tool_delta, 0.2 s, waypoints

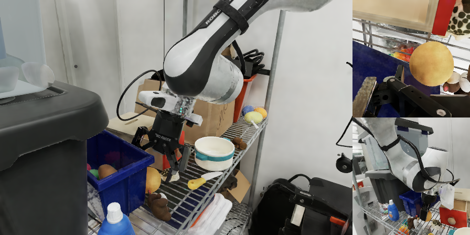R -57 328 458, -31 93 -19, 89 22 -39, 87. Camera 377, 1 35 94, 100 -2 0

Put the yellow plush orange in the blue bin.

R503497521494498504460
